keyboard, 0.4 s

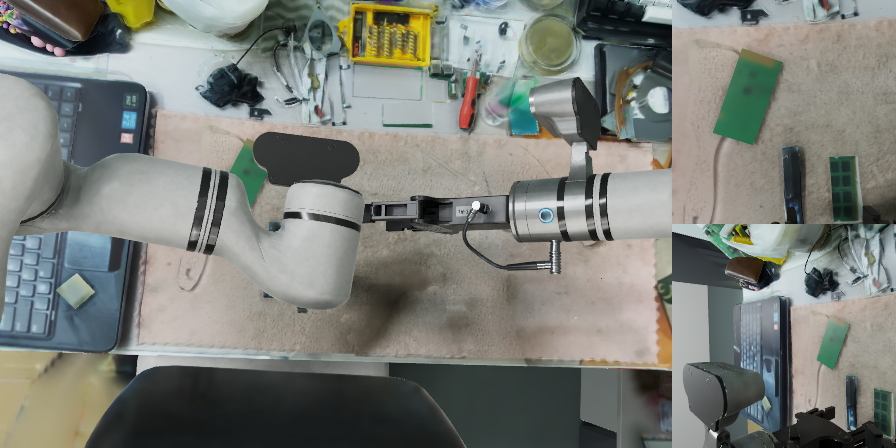R 121 674 94, -79 62 3, 62 79 -2, 58. L 36 803 55, -1 100 0, 99 1 -12, 58. Camera 862, 10 99 13, 99 -10 0

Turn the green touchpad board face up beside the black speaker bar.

R> a31 r8 s5 i1 j9 L> a36 r6 w23 e4
